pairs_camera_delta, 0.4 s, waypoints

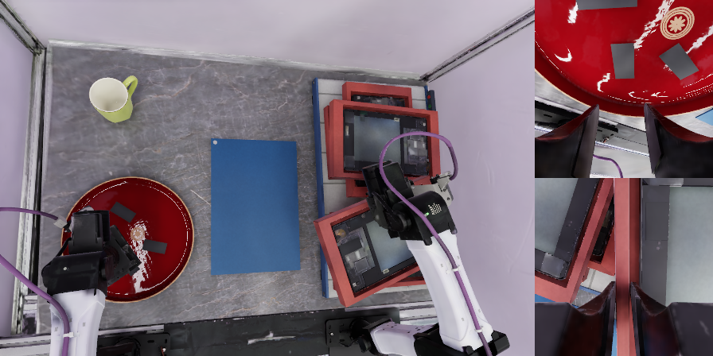R 267 51 790, 39 -14 91, 34 94 0, 13. L -327 200 741, -26 11 96, 79 -54 28, 44. Camera 900, 23 -13 -96

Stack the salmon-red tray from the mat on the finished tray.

R: position x=+76 y=+26 z=+13 rotation rx=-3.8 ry=+5.0 rz=+10.6 grip=-13 | L: rotation rx=+0.1 ry=+0.0 rz=+0.0
